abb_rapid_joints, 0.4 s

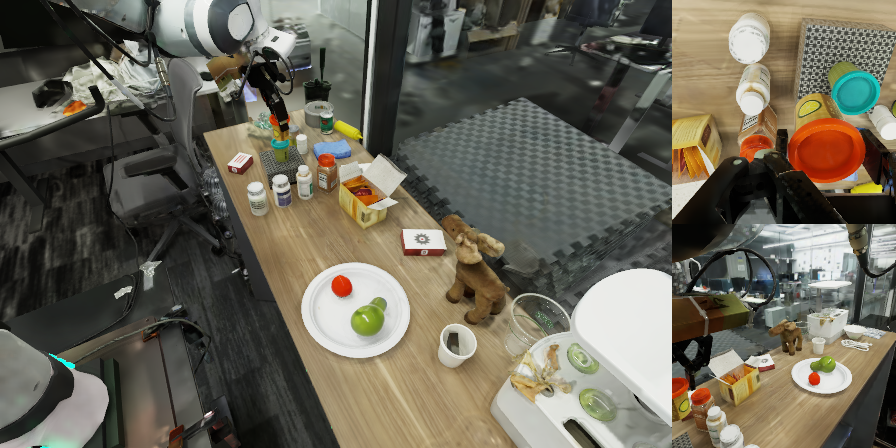R joints 31 20 5 -103 -11 133 43, 567 389 205, 21 2 -98, 2 100 3, 50. Camera 342 -364 644, 31 62 -72, 89 -45 0
MoveAbsJ [31.1,19.9,5.5,-103.2,-11.5,133.2,43.2], vmax, fine, tool0;
g_MoveTo 49.9;

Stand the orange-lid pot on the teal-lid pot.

MoveAbsJ [34.7,27.8,5.1,-93.6,-14.1,130.0,46.4], vmax, fine, tool0;
g_MoveTo 9.9;
